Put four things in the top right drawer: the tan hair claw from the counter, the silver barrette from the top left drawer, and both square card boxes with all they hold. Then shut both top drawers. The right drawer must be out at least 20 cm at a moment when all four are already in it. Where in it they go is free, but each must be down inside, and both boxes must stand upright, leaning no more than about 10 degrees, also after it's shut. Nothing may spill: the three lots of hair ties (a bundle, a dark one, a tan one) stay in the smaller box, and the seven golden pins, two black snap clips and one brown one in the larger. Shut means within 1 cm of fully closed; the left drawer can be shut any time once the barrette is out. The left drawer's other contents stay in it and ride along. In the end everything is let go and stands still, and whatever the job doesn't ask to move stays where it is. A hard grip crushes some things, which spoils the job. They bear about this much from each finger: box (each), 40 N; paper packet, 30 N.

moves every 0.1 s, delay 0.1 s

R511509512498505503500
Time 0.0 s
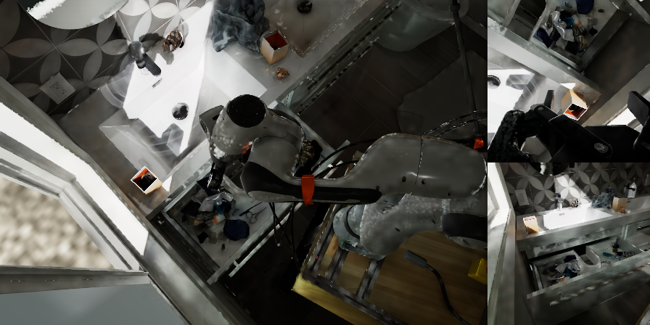C572 R478735323476597497482492402085e610669294

R522519525497511505500
R537532541495518509493
R550539549493523512493
R559543552492526514491
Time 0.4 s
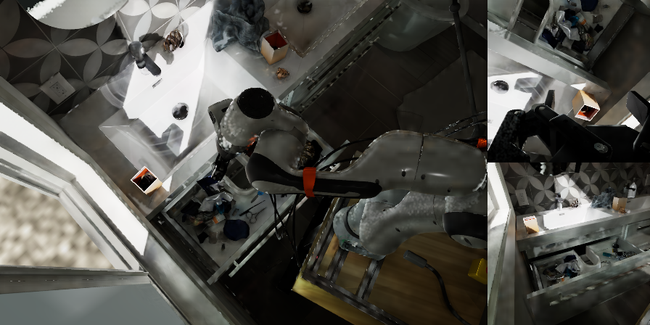C572 R482741332473596497473489404080e613670293

R563543550492527515500
R562543548492527516492
R561543547493527516500
R559543547493526516492
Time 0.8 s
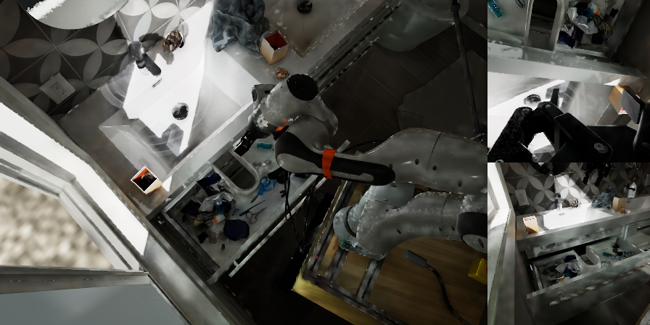C572 R500756353459591499447476419069e624673289

R558542548493526516500
R556542548493525516493
R555542549494525515500
R554541550494525515492
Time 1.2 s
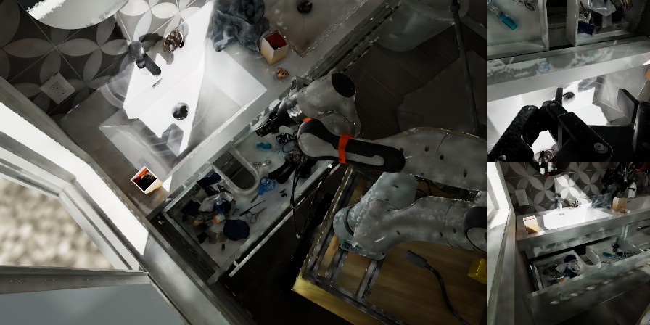C572 R515768368448586505433463436063e629675288

R553542551494525514500
R550541551494524513493
R546540549494522512500
R540538546495520510495
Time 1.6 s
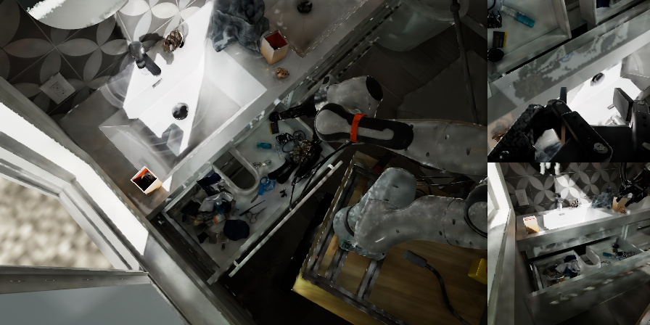C572 R532780384439578514425449458055e632676294

R536535543495518509500
R533532544496518509495
R533529545496518509500
R535530548496518510493e528526548
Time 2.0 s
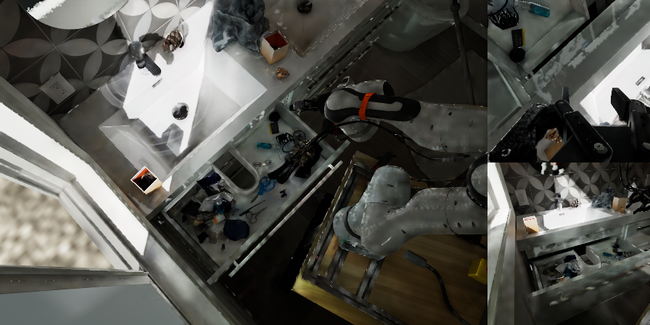C572 R544792397436573523423440478049e637679307

R536530550496519512500e536536546
R540532555495521514493
R542535558495523515500
R543538561495525516493
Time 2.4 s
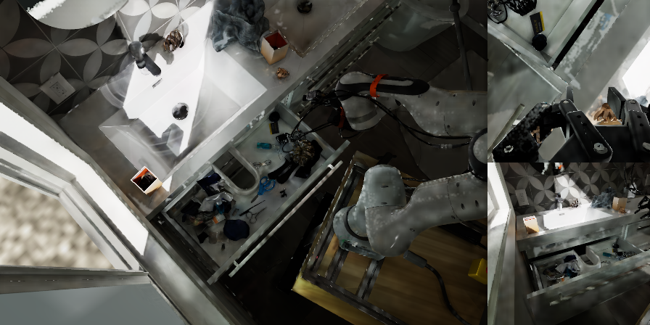C572 R558803412437570532425434497042e644687320

R543540562495526517500
R539539559495524518494
R536539556496523517500
R531535551497520515495
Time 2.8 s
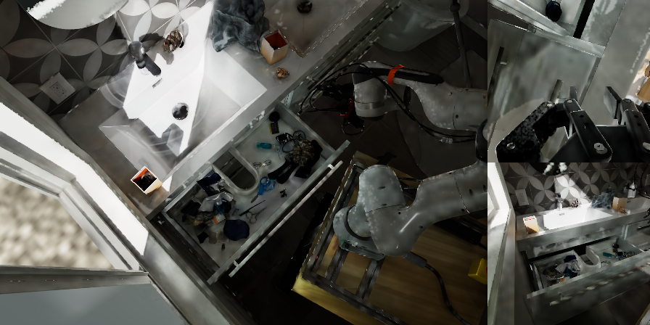C572 R573814428438565543436426520035e656703330

R527531547497518513500
R522527540498516510500
R520523536498514508500
R516520531498512507500
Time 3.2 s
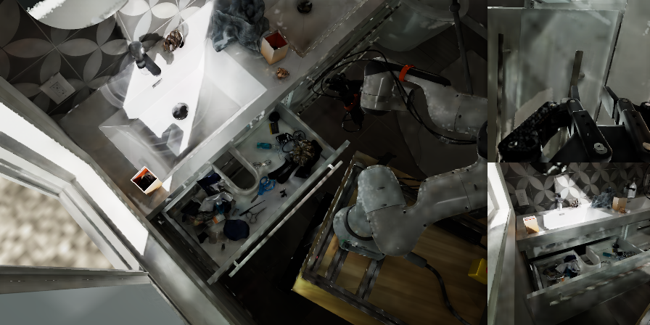C572 R582822439439560552449420533031e664719333

R514518527498510506500
R513516523498508505500
R511514520498508504500
R508510515499506503500
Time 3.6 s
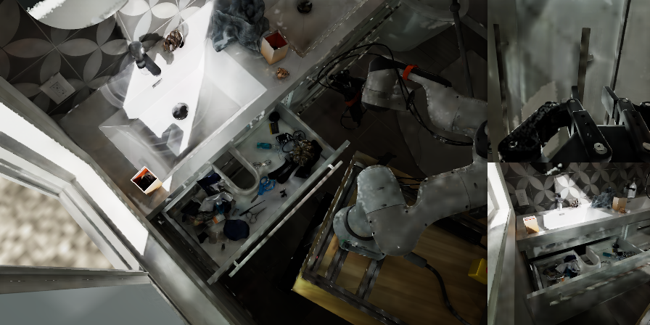C572 R586827446441558556456419539031e667727335

R504507511499504502500
R502506507
R501505505
R501504504
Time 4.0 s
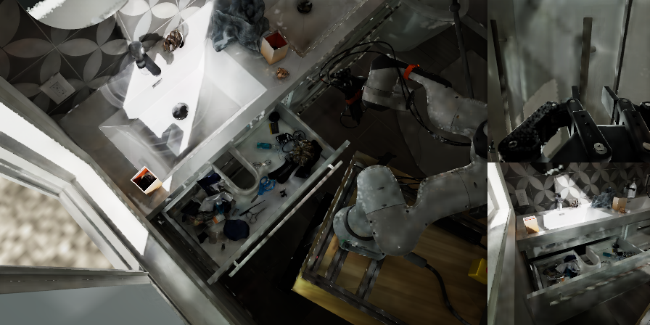C572 R588828448441557557459418540031e667730336

R501504504
R501504504
R500503503
R500502501
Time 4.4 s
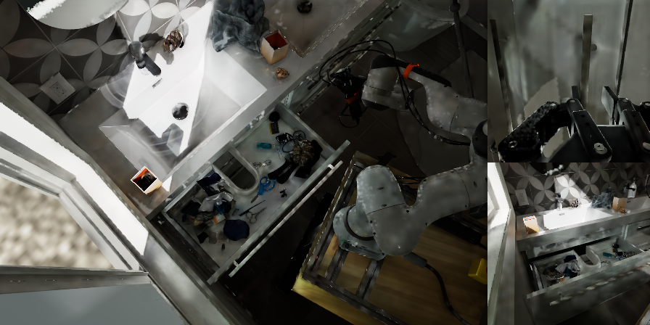C572 R588829449442558557460418541031e667730336

hold
hold
hold
hold
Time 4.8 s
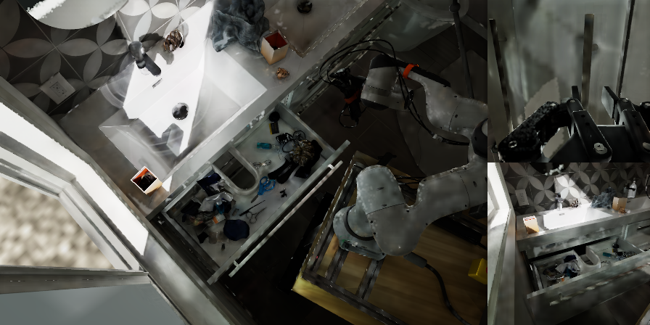C572 R588829449442558558460418542031e667732337

hold
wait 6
R493506507
R485514515
R479519521
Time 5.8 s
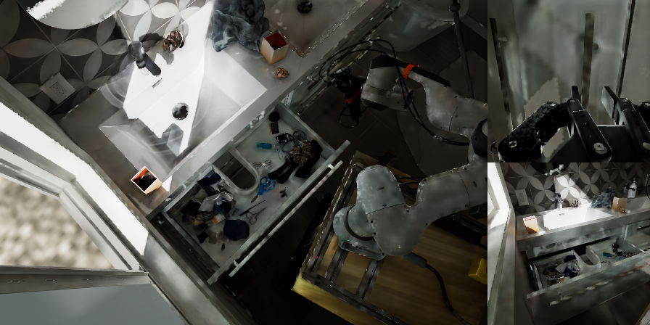C572 R588829449442558558460418541031e667732338

R475525526
R477524524
R482521522
R490514516
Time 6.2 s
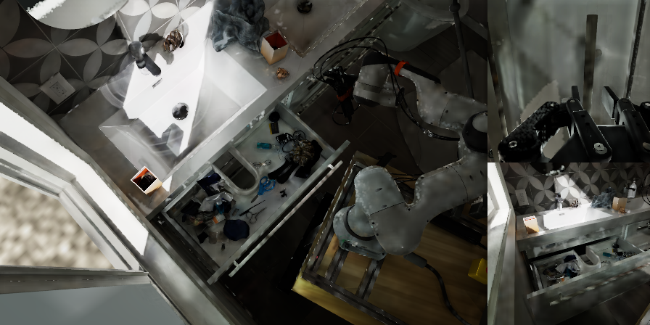C572 R581834454442558557460419542031e664738344

R496508512
R500504508502500499469
R501502506502500499469
R500501505502500499472
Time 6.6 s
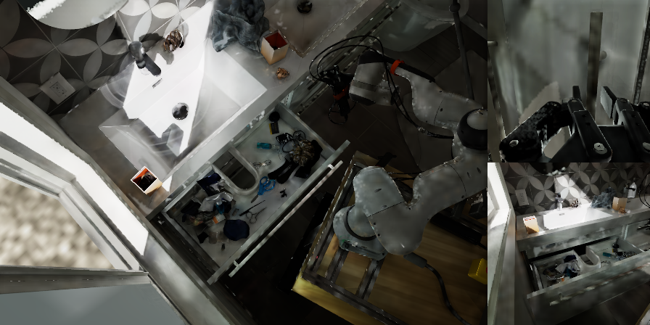C572 R580837456442558557460419542017e663741346

R499501505502500499482
R500503503501500499487
R500503503501500499487
R500503503501500500487
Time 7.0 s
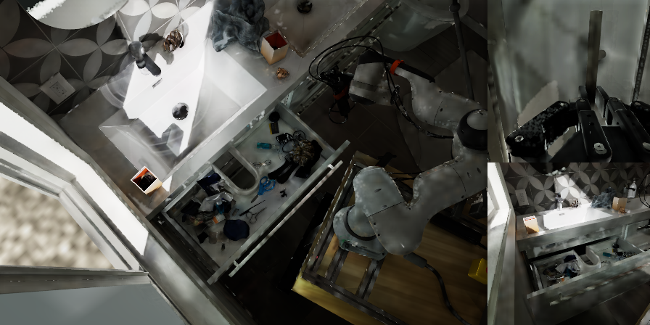C572 R579836457442558557460418541013e663742346

R500503503
R500503503
R500503503
R500503503
R511503493
R521503482
R523503480
R533503470
R539503463
R541503462
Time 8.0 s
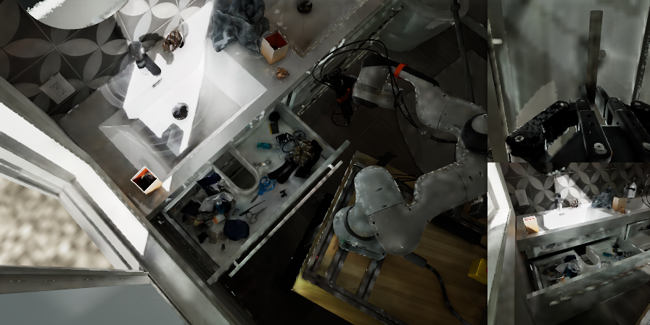C572 R583836453442557558460418541013e666741342

R544503458
R546503456
R544503458498500498490
R546502457498500497490
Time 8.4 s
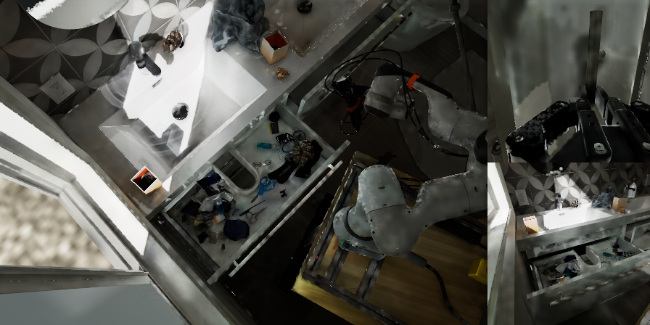C572 R592836444441555559462416539013e671740331

R546502456497500497490
R544502458497500497490
R546502457497500497490
R547502456497500497490
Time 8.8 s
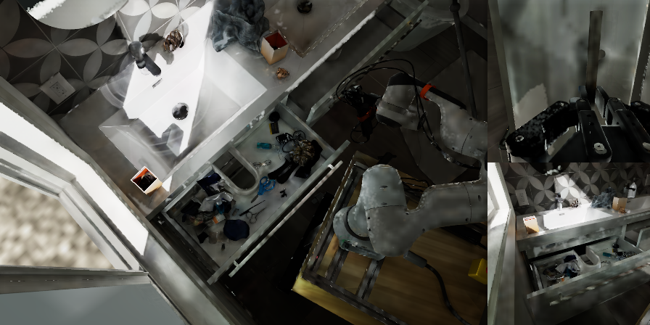C572 R601836434441555559462416539013e674734320

R545502457497500497490
R547502456497500497490
R548502455497500497490
R546502457497500497490e491463465
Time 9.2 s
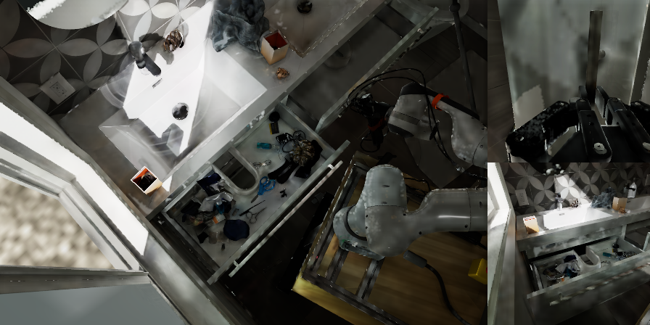C572 R611836425441555559462416539013e674727311

R547502456497500497490e489464466
R547502457497500497490
R545502459497500497490
R536502467496500497490
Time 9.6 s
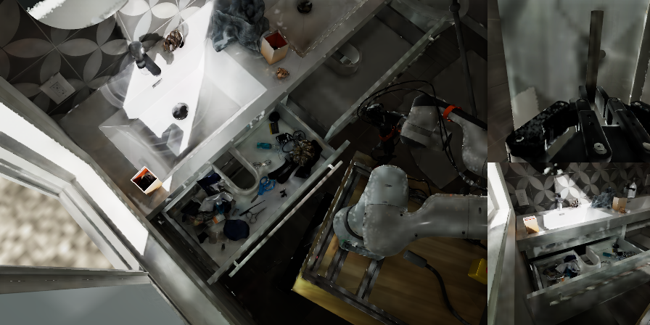C572 R620836415441554560462416538013e673721301

R533502471496500497490
R529502475496500497490
R527502477496500497490
R526502478496500497490
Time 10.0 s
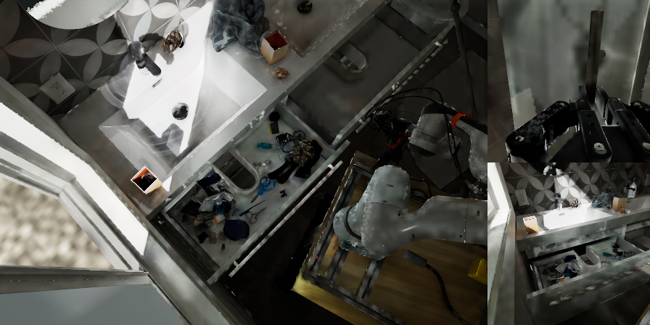C572 R626836409441554560462416538013e671716296

R525502479496500497490
R524502480496500497490
R523502481496500497490
R523502481497500497490
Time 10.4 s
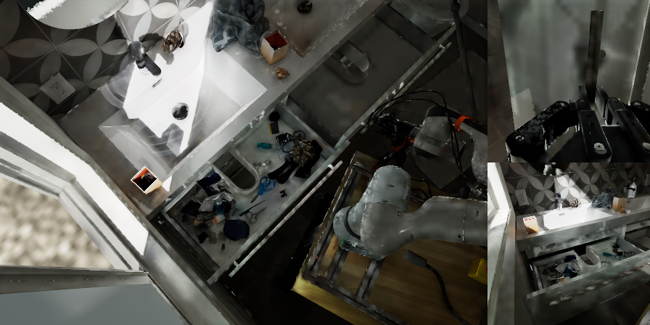C572 R629836406441554559461416538013e670714294

R522502482497500497490
R521502483497500497490
R519502485497500497490
R518502487497500498490
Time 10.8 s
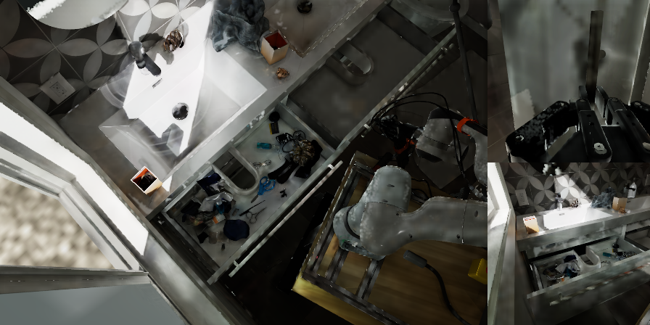C572 R631836404441554559461416538013e670713293

R516502488497500498490
R515502489497500498490
R515502489497500498490
R515502489497500498490
R515502489497500498490
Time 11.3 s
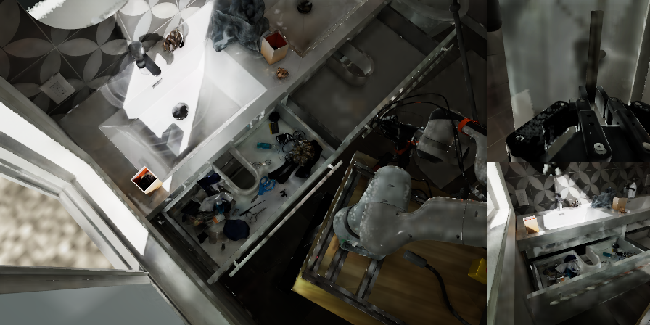C572 R632836404441554559461416538013e669713293

R514502490497500498490
R513502492497500498490
R511502493497500498490
R510502494497501498490
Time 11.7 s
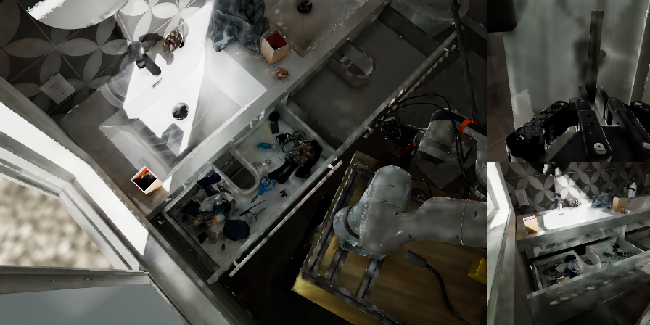C572 R633836403441555559461416538013e669712292

R510502494497501498490
R510502494497501498490
R510502494497501498517
R510502494497501498517
R510502494497501498517
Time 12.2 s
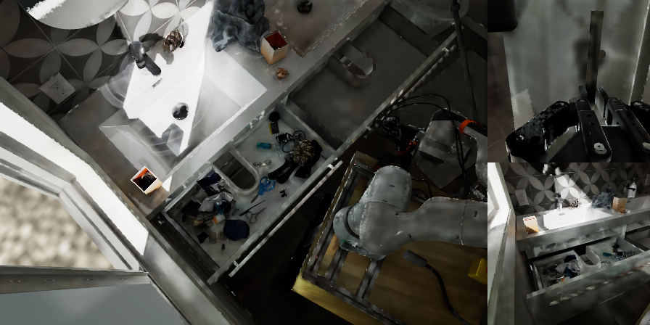C572 R633836403441555559461417539017e669712292

R504500495497500499508
R496500498
R491499500
R489499501
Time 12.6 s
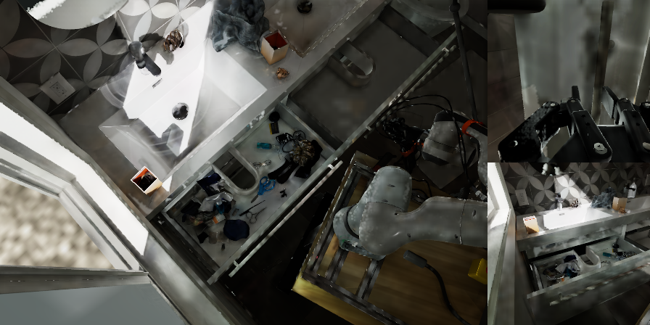C572 R638837401444558559459419541030e668710292

R491499501
R494499501
R496499501
R496499501
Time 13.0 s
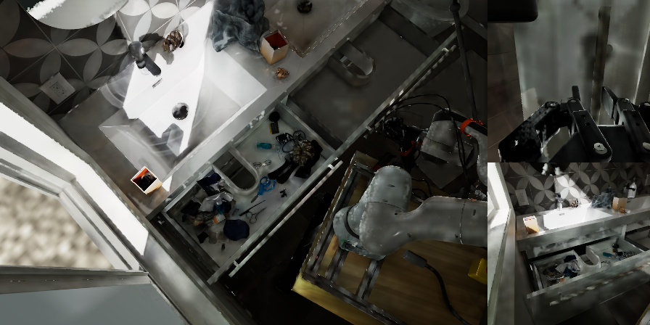C572 R636837401443558558459419541030e668709293

R505490492
R514481483
R516463483496500495500
R514447485491501490500
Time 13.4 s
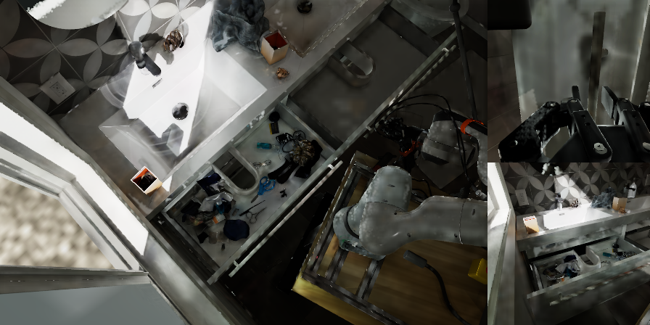C572 R637834400442557558460418541030e663704292

R501439492486501486500
R489439496481500484500
R475453501480501485506
R469468503480502486506
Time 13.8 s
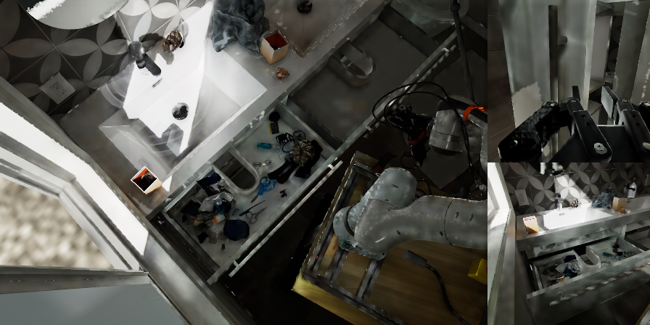C572 R635813403449569552451427548031e646686293

R465480508482503488510
R464484514484505490505
R464483519487506492508
R465481524489506493500
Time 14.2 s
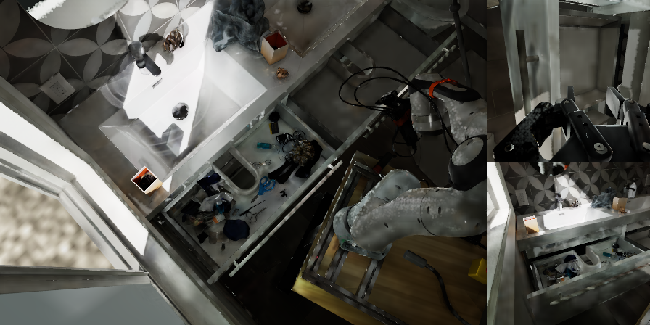C572 R620807407458582538444443561042e624673303

R467479527491506493508
R470476530492506493500
R472473533493506493508
R471471535494506493500
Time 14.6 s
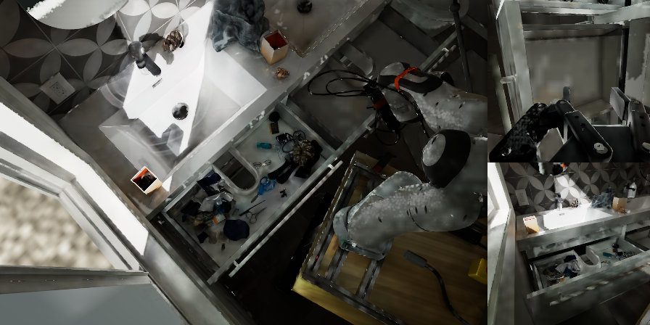C572 R606803413465589528443456569051e613670308

R468469537494505494508
R464468538493505494500
R458466542491505494510
R454464545489505493506
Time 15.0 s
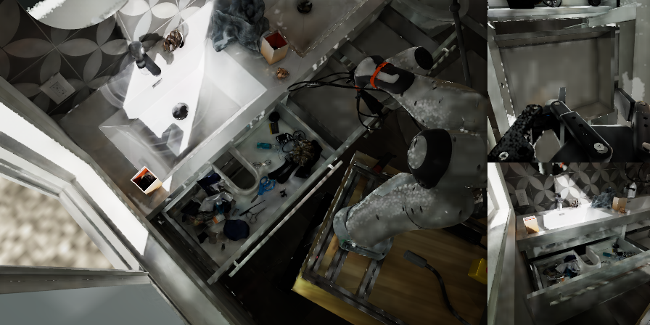C572 R593796421473594521443467575060e605670312

R448461550488506492512
R443459554487506491507
R439459556487506491512
R437460558488505491506
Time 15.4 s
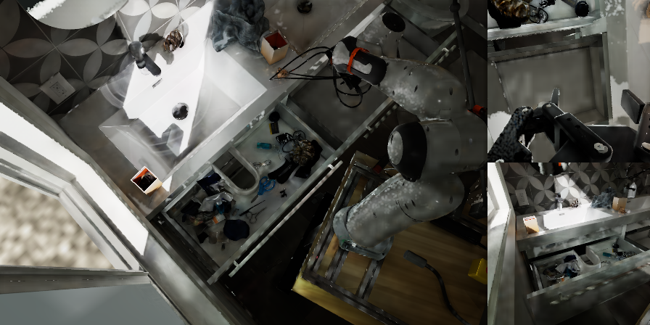C572 R575787432481598508445483582074e595671320

R436465558489504491511
R435469559491503492505
R435475556493503494500e452535553
R435480554495502497500e458538551
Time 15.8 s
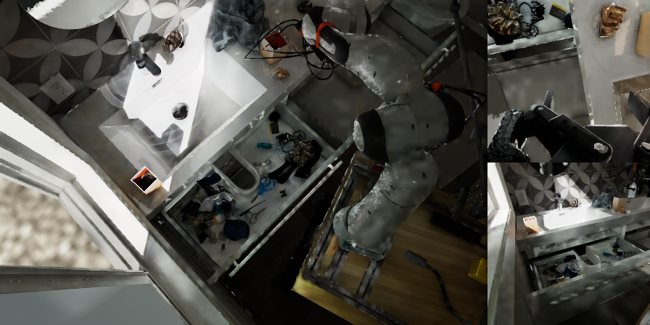C572 R558780442490599498447497585085e582676331

R440485548
R447486543
R455486537500501504500
R460485533501500505500
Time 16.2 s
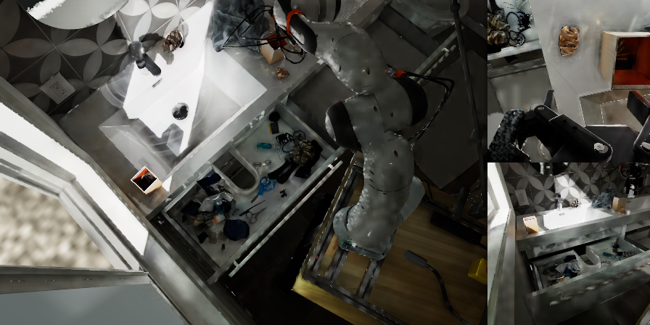C572 R541780453496600494448503585084e570686342

R465484528501500505500
R468483525501500506500
R471483521501500506500
R474483519501500506500
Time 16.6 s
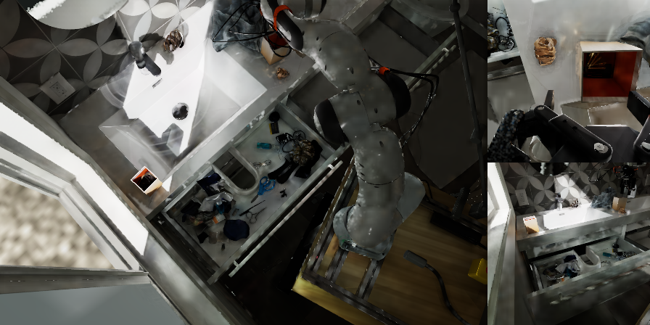C572 R533781458496600494449503586084e566692348

R480483515501499506500
R485483512501499506500
R489482509501499506500
R490481507501500507500
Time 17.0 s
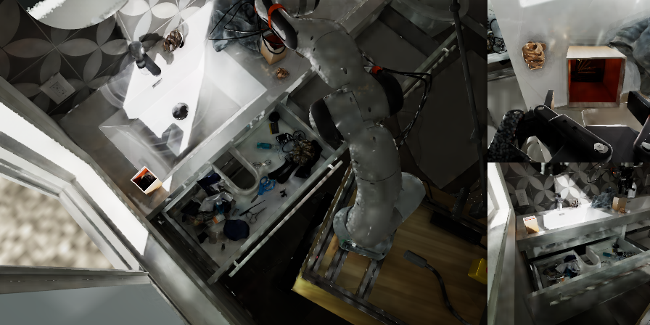C572 R530781461497600494448504586084e564696350

R491481506500500507500
R491481505500500507500
R493483504501499505500
R495489503501499504500
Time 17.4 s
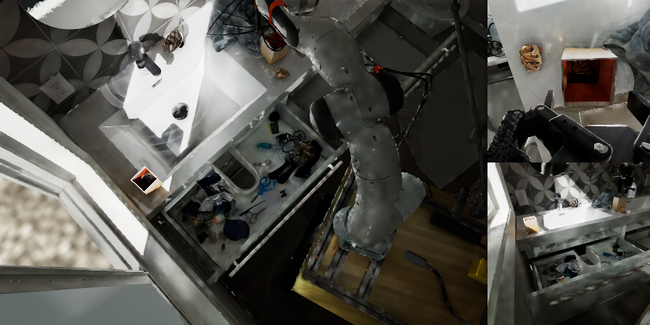C572 R528779462494600494449502586084e564696351

R497495500
R499499497
R501500497
R501500497
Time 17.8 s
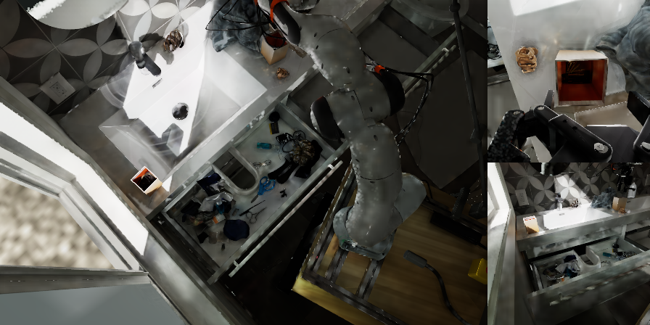C572 R527777463491599495449500586084e565696352

R501500497
R501500497
R501500497
R501503497
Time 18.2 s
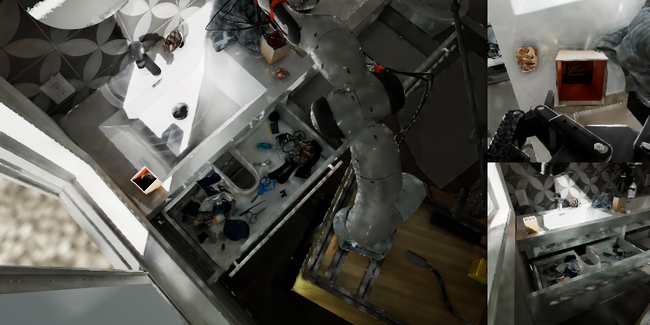C572 R527777463491599495448500586084e565696351

R500506497500499500500
R500508498
R499510499
R498511501501499500500
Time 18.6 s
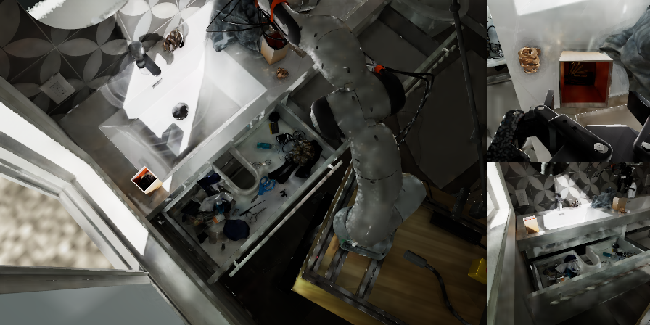C572 R527778462491599493447501585084e565696351

R498511502
R498511504
R498512505502499500500
R498513505
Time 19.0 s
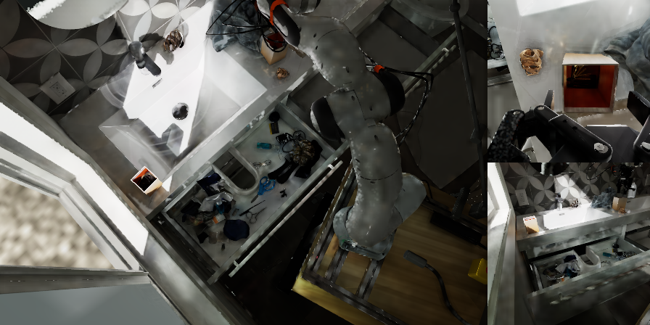C572 R527780461491599492447502585084e565696351

R498511506
R498511507
R498512508
R497514508
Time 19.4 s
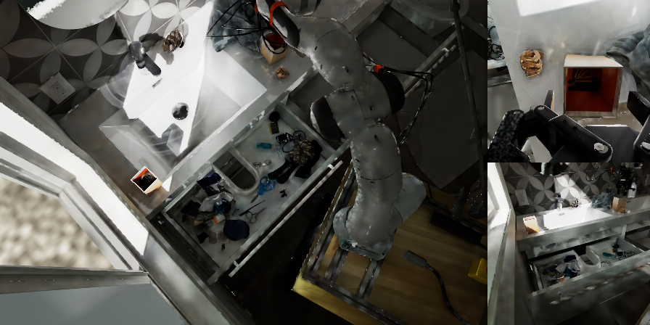C572 R527782460491599492446502584084e565696351

R497515508
R498516508
R498517508
R498517508
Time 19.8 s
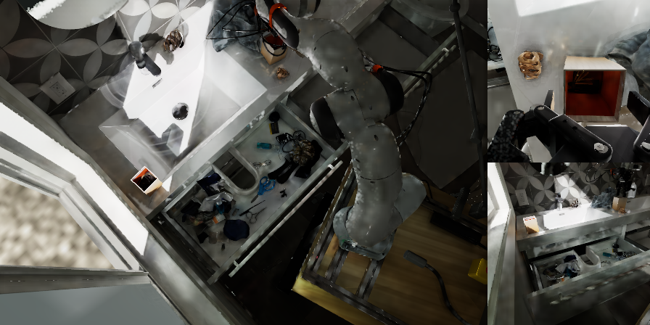C572 R527785460491599492446502584084e564696351

R498516507503500499500
R498516507503499499500
R499516506503500499500
R499516506
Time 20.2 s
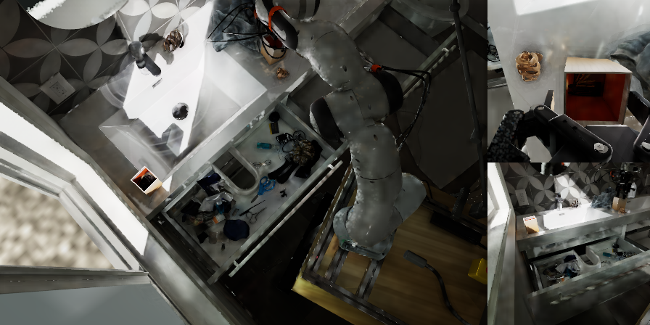C572 R526788460491599492446502584084e564697351

R499515506
R498512506
R498509507
R498507508
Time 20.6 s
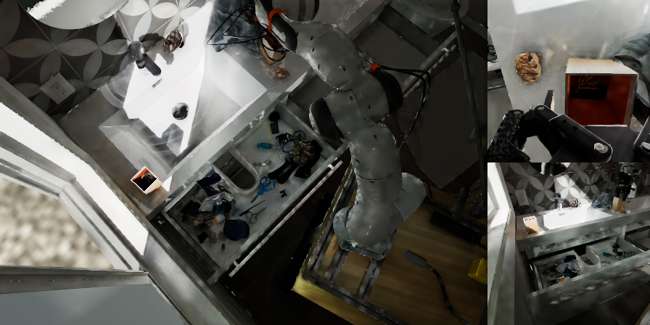C572 R527790459491599492446502584084e564697351

R498506508
R498506508
R499505507
R500504505
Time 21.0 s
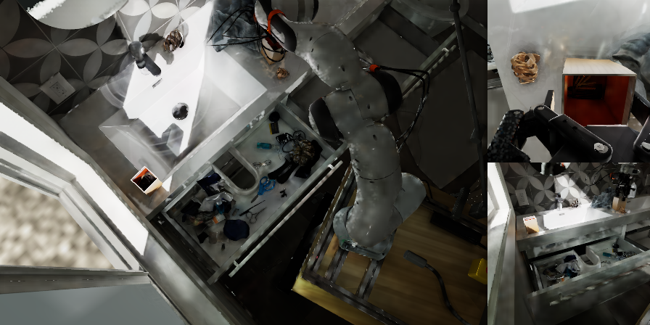C572 R526791460491599493446501584084e564697351

R501502504
R501500503
R501499502
R500498501
